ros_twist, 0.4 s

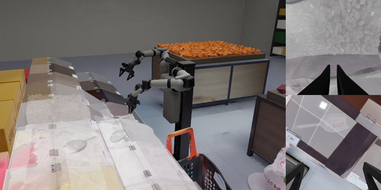R 378 -263 157, 61 20 -77, 53 -82 21, 90. L 480 241 41, 21 -5 -98, -96 15 -22, 10. Base. Camera 964 1829 778, -32 -88 -34, -94 34 0

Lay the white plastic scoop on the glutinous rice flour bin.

right_twist: {linear: {x: 0.000, y: 0.000, z: 0.000}, angular: {x: 0.00, y: 0.00, z: 0.00}}
right_gripper: {position: 0.089}
left_twist: {linear: {x: 0.005, y: -0.048, z: -0.019}, angular: {x: -0.13, y: -0.04, z: -0.66}}
left_gripper: {position: 0.016}
cmd_vel: {linear: {x: 0.000, y: 0.000}, angular: {z: 0.000}}
